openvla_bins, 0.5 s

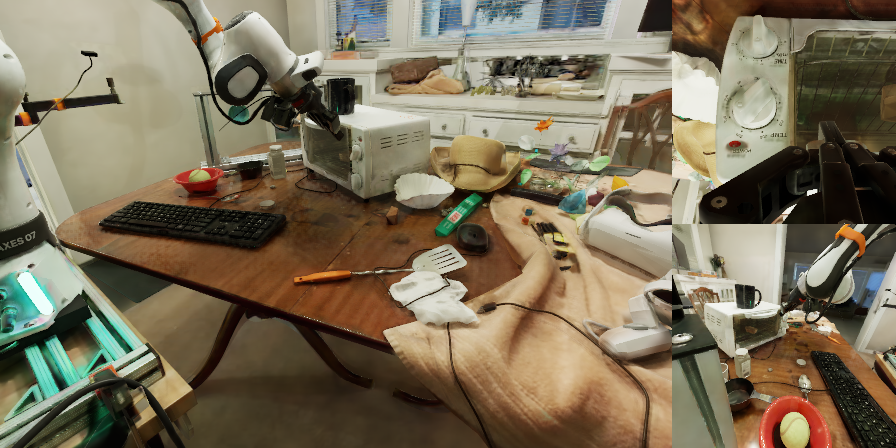R 6 -232 912, 58 51 63, -52 -36 77, 0. Camera 378, -4 -89 -45

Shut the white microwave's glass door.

92 114 96 128 128 129 151
